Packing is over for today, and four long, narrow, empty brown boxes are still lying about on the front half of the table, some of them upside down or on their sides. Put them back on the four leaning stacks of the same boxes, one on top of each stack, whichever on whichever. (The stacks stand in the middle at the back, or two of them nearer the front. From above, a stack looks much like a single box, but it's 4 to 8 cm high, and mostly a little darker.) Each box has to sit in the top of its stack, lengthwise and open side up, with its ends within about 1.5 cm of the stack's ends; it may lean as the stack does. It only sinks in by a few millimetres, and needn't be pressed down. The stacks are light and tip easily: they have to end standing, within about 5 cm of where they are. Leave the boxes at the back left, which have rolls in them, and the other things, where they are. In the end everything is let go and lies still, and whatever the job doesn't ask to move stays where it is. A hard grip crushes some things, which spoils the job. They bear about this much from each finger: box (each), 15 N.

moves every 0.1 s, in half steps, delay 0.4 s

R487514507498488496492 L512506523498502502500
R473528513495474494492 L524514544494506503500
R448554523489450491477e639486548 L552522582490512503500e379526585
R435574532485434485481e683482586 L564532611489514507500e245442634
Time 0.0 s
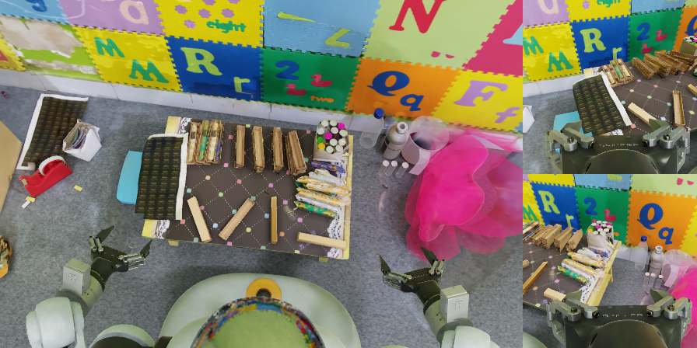C567 R584766314483559579597499522102e571724170 L424769327527559576594502465102e425733185

R429582535484428483470 L598548587485520509487e237400673
R427582535484426483479 L616574558479522512487e300410703
R429584537484426483471 L632582512479522512471e388454677
R431582538484426483480 L629574478485518509478
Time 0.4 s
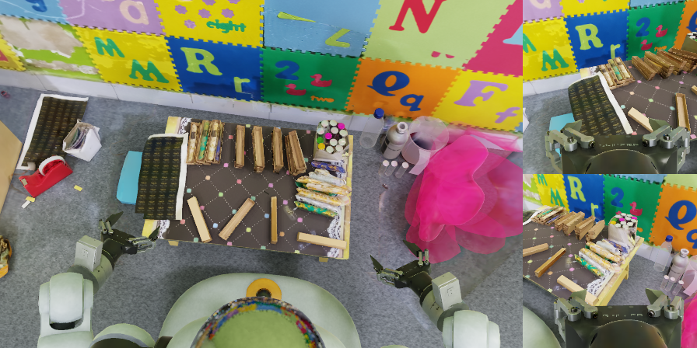C567 R574775318463566565585495553081e591722181 L432771343529563572592502461102e405732201

R441576536487438485483 L635568458486516505467
R451566539491450487491 L630564454488516505477e500522614
R461544530495468492495 L609564466486516505479e509518618
R472524525498482498500 L591566482487516507489
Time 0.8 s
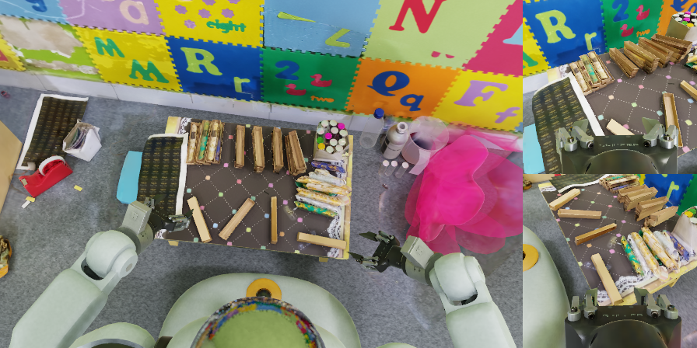C567 R558793323444577531544496590047e618721211 L456785348533573560587502450073e375723233

R489512511498492500500 L555548503491512507494
R497504506 L532534503492508505500e510500565
L507516509
L502506502
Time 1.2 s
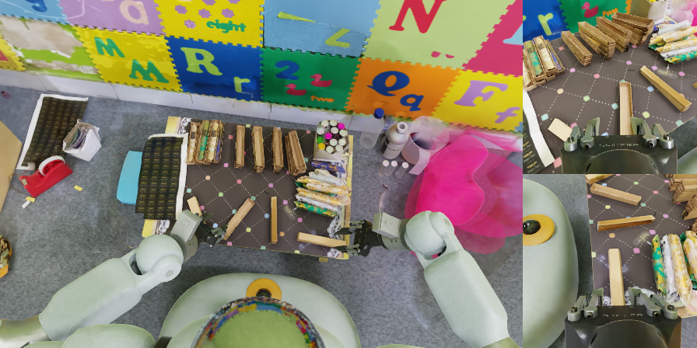C567 R551803328444582512520499598039e621727233 L478798342535580549581501441045e376726253

hold
hold
R488514503 L505516508
R479528508 L511528515500498500500
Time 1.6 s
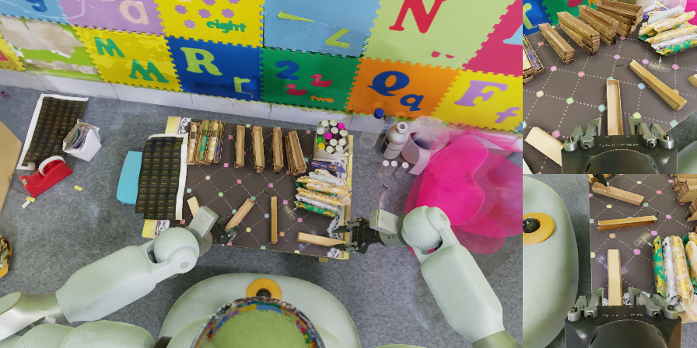C567 R551803329444582512519499598039e620728236 L482802342535582545579501438044e378728263

R474532506500498500495 L512532517500498500495
R479530508500498500495 L512530517500498500495e507496535
R486520505500500500494 L507522513500498500494e500484542
R492512505500502500494 L501514508500500502494
R498504504500500500494 L496508502500500502494
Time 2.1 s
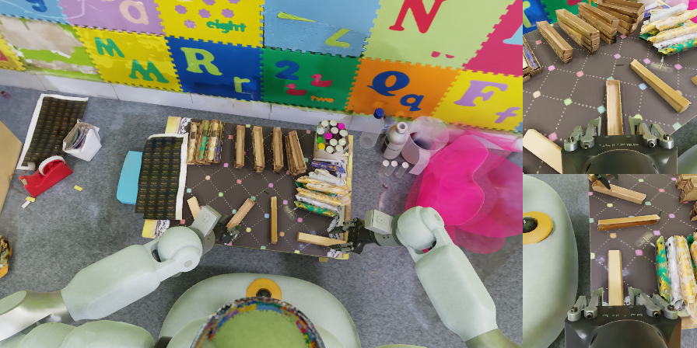C567 R547808330444582511518499598037e618731237 L484806344535582546579500439043e380730266

R500502502500500500494 L498504502500500500494e497492508
R500500502502500500494 L498502502500500500494e497492508
R500500500502500500494 L496502500500500502494
R500500500500500500494 L496502500500500500494
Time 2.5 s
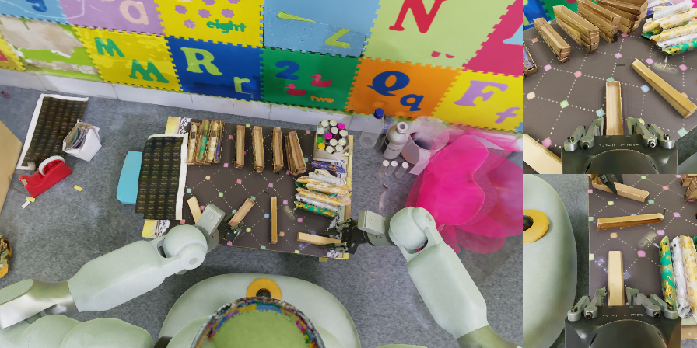C567 R545810330444582510518500598030e617733238 L485809346534582546580500440035e381729270

R502500502500502500494 L498500498500500500494
R502480502500502500495 L498500500500500500494
R500458500500500500495 L500500500500500500495
R496436504494510505507 L500480500500500500495
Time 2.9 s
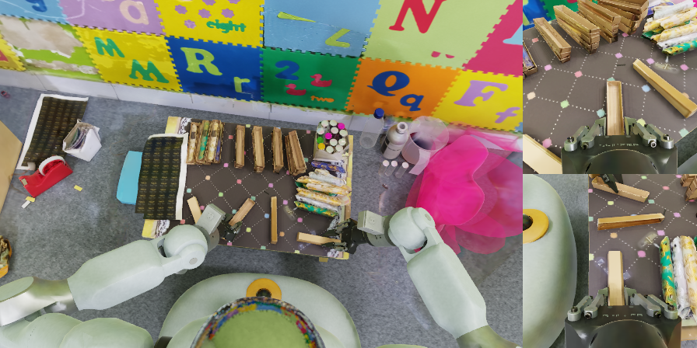C567 R545810330444582511518499598024e617733238 L486809346535582546580500440028e381728271

R493426509489522511500 L500460500500500500507e484466528
R485442511482538518500 L506418520500496500500e490464539
R479462512472552525500 L509392533500492502500
R473472513471556529500 L525406576502478504500
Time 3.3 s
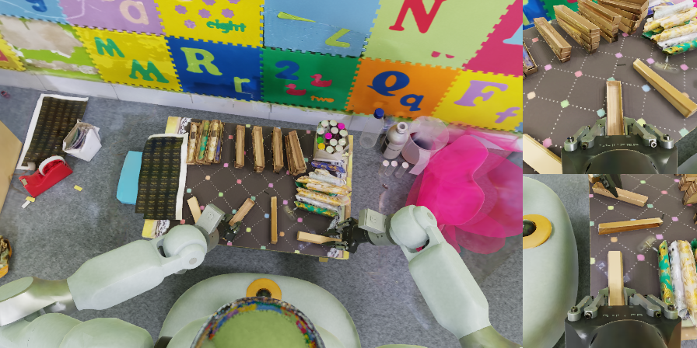C567 R545803330443581511522502598023e617733237 L485809345534582545580500440027e380727272

R477472514471556529500 L536436607503464506500
R485478507468554525500e590378522 L537456623501460508500
R488482503460560524500e570396516 L532464628499458508500e615522610
R484482501456566528500e538436495 L532468630497456508500e619498614
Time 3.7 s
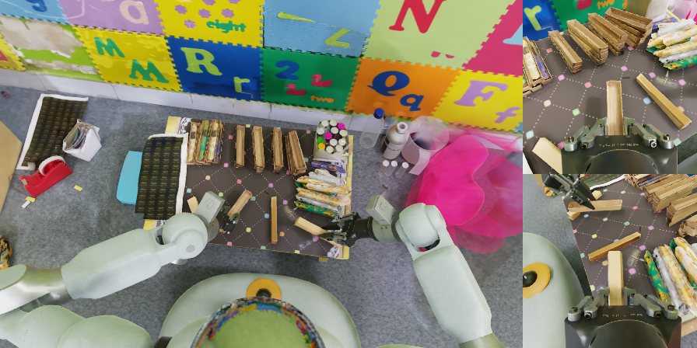C567 R539793334434572519551526582023e618731235 L486793352527584547585501448027e384726281

R480480502457568530500e512476475 L526470630497456510500
R480482498462556526500 L522494606497460508500
R482482498474542520500 L516514585497462508500
R486484503487526513500e508486495 L507522552497472506500e559468549
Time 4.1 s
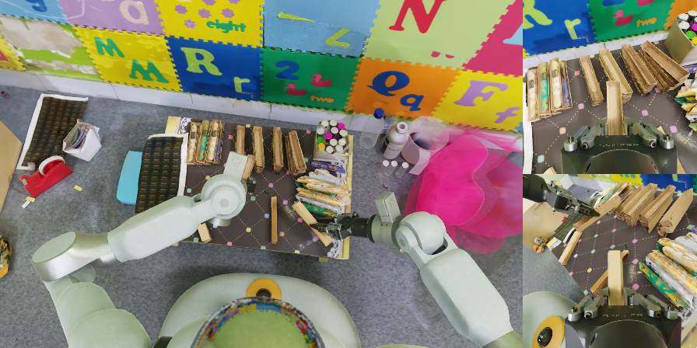C567 R535787338430564531569551552023e625721234 L493786377507586550597506477027e406733300

R490492499493514507500e517472512 L503518530498484504500e530464537
R498500496494504501500 L495510516500494504500
R496500496 L503504506
hold
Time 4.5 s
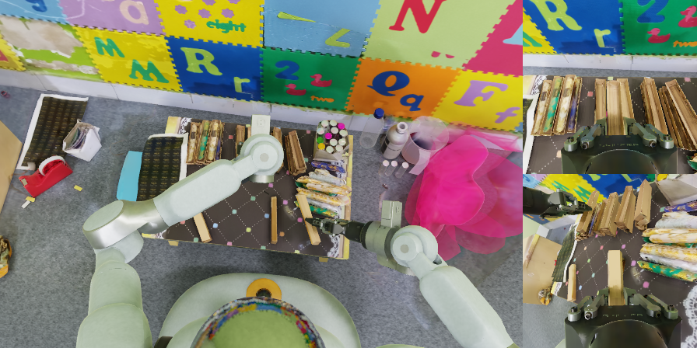C567 R531783339431560541570570515023e626719231 L497787394490587548599511502027e425731313

hold
hold
hold
hold
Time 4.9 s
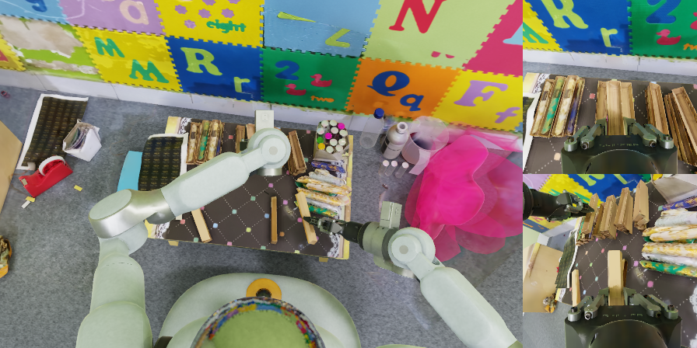C567 R531783338432560541570570512023e627717232 L496788396487587547599513505027e427727317

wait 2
L513506511
L526510522
Re515474515 L524524522e526474524
Re518466520 L518536520e520470524
L501530514
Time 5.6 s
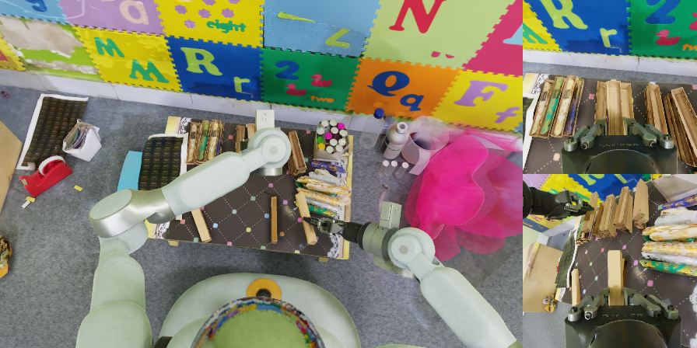C567 R531783338432561541570570512023e628716232 L498788397487587547599512504027e429726318

L496524504
L496512500e499486508
Re509482511 L498508498e497486508
Re511476513 L494498505500502502514
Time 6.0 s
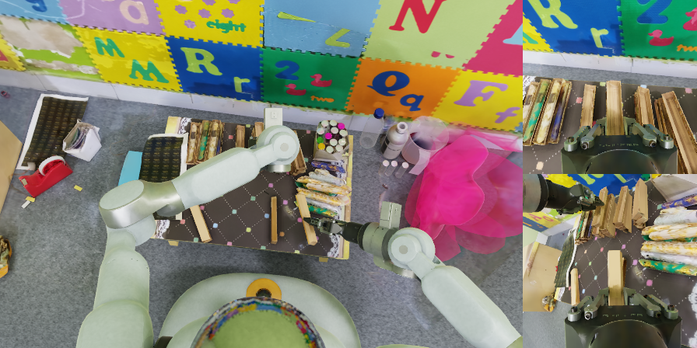C567 R531783338432561541570570512023e629713234 L503794400488587547599512504027e433723321

L494498503500500502514
L494500501500500502510
L496500500e493470515
Re509478511 L501480490e490462519
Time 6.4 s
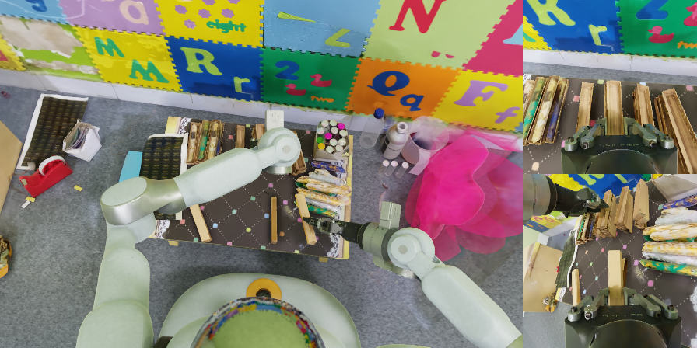C567 R531783338432561541570570512023e630712235 L503795400488587547599512504030e433721322

Re511476513 L499456486
L512448451498502482500
L513446422495502466500
L507456399493502446500e363494448
